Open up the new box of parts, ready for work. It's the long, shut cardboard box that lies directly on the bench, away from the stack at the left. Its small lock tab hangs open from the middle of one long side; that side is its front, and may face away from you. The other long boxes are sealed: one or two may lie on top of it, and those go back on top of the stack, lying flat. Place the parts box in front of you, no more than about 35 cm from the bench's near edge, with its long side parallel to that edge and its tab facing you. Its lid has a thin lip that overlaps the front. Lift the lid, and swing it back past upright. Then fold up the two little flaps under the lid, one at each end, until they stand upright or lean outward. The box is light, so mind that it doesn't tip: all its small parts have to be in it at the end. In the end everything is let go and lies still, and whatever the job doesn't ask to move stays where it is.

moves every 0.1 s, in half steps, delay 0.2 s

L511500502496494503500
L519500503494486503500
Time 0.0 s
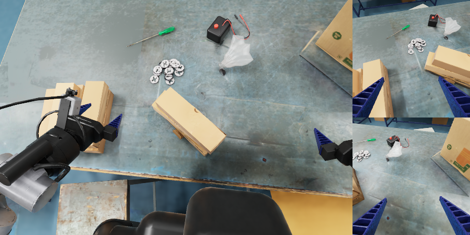C571 R582652293485559579598500518104e608618176 L426651310530558576593499464103e377624202

L543502505487476506500
L560504506481464509500e501450652
L576500508479462507500e523452701
L580494507481460505500
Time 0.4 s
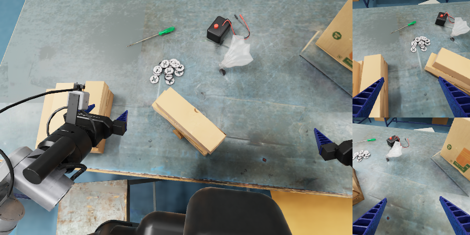C571 R582652293485559579598500518104e608618176 L431652311516564575598498481103e378618214

L582492507480460503500
L582496503478460500500
L585506500477460498500
L587514498479458495500
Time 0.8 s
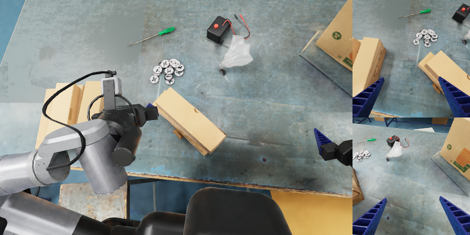C571 R582652293485559579598500518104e608618176 L447652311492576564599500512103e391608253

L592528491479456493500e624458553
L595538488478456491500e621460533
L597540484482456491500
L604546479482458489500
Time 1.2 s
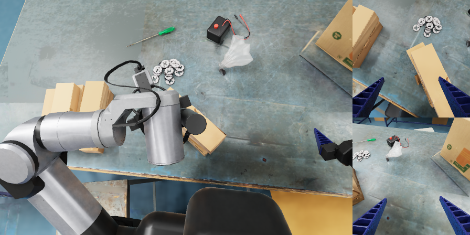C571 R582652293485559579598500518104e608618176 L466657310479586546590500543103e417601271

L593534477484466488500
L579522477488472490500e580482491
L554512483493482493500e555472479
L532502495500488498500
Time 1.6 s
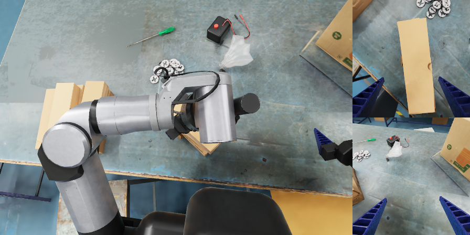C571 R582652293485559579598500518104e608618176 L486666304475593527575501566103e438600276

L514500498500494500500
L506500499
hold
hold
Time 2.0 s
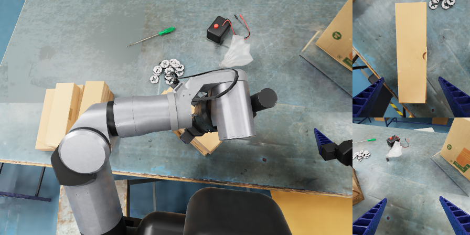C571 R582652293485559579598500518104e608618176 L492667303475594524570500571103e445597274

hold
L497516505
L493534509
L489560508
L489572508e494514511
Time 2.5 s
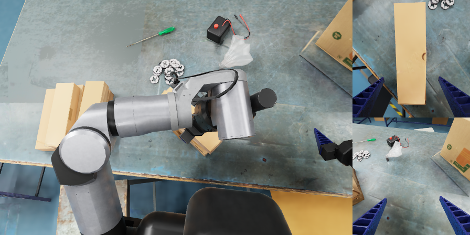C571 R582652293485559579598500518104e608618176 L492668303475594524570500571103e445598275

L490568504e497512509
L494558501
L498542498
L498528498
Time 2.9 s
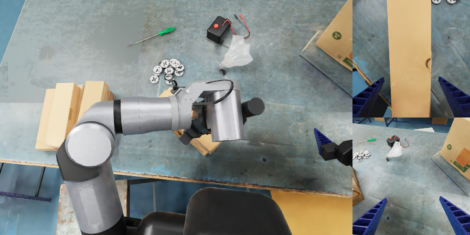C571 R582652293485559579598500518104e608618176 L491681305476594524570500571103e444600277

L500512500500500500460
L500504498500500500460
L500502498500500500466
L500502500500500498484
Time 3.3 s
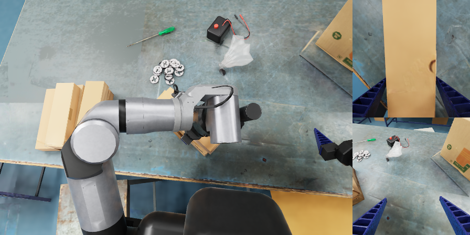C571 R582652293485559579598500518104e608618176 L490686305475594524570500571081e445602278

L502488500500500498487
L502476500500500500488
L500468500500500500488
L500466502e493494497
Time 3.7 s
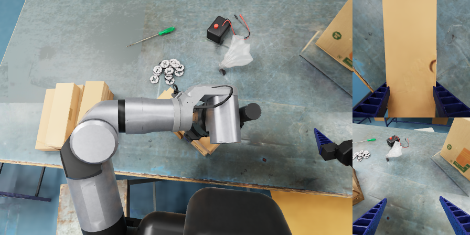C571 R582652293485559579598500518104e608618176 L490685305475594524570501571068e445602278

L500478502
L503492504
hold
hold
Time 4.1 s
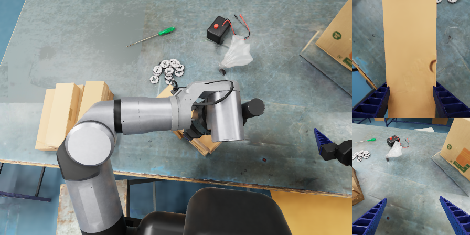C571 R582652293485559579598500518104e608618176 L490680304475594524570501571068e444601277

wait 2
L487498504
L473498506500504500490
L437500514500508500490
L410500519500512500490
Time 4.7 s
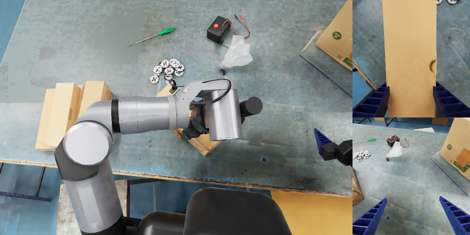C571 R582652293485559579598500518104e608618176 L489680305476594524571500571068e441601277

L386500523500514500490
L380502520500516500490
L373502519498516500490
L375502516498518500490
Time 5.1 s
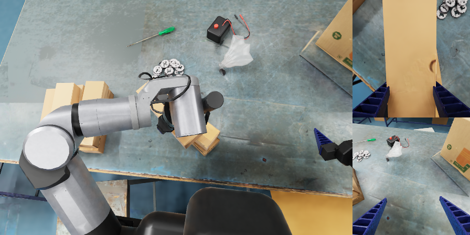C571 R582652293485559579598500518104e608618176 L469679310478594527577500563068e423601274

L375502516500518500490
L377502514500520500490
L374502512500520498490
L374502510500520498490
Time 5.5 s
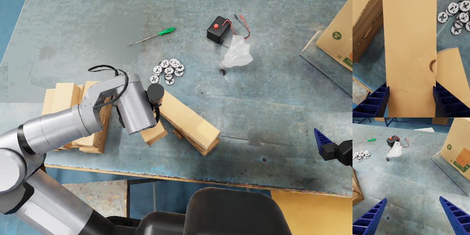C571 R582652293485559579598500518104e608618176 L443679314482594529586501551068e400606263

L376502508500522500490
L376502508500522500490
L374502508500522498490
L371500507500522498490
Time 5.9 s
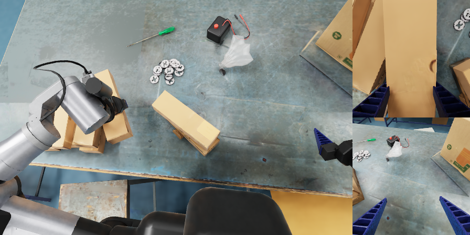C571 R582652293485559579598500518104e608618176 L417679317487594532594501534068e384612247

L373500503502522498490
L372500501502524498490
L372500499500524498490
L370500499500524498490
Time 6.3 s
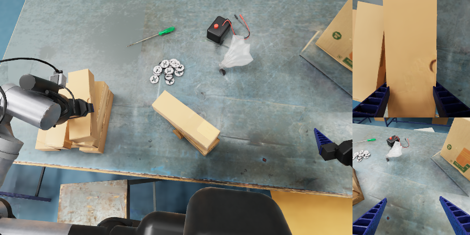C571 R582652293485559579598500518104e608618176 L390679318494594534599501514068e378617235

L392510499502520498490
L415522498502514500490
L457528497500506500490
L488530500
